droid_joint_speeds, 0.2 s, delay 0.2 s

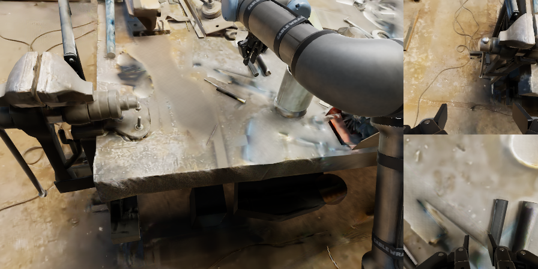R joints -93 -134 -62 -74 90 -14, 763 -486 59, 0 0 -100, 18 -98 0, 28. L joints -45 -53 -111 -86 70 41, 375 366 369, 46 -3 -89, 1 -100 3, 87. Camera 76 0 699, 52 -28 -81, -29 -95 14

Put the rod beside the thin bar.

[0.17, 0.29, -0.59, 0.30, 0.00, -0.60, 0.68, 0.00, 0.00, 0.00, 0.00, 0.00, 0.00, 0.00]
